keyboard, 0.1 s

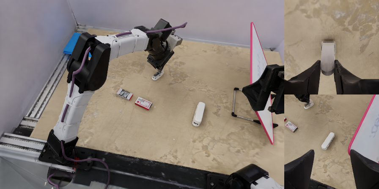R 281 352 250, -14 43 89, 99 0 16, 61. L 82 649 573, 36 87 35, 69 0 -72, 22. Camera 711, 0 84 54, 100 0 0

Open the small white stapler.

L> z13
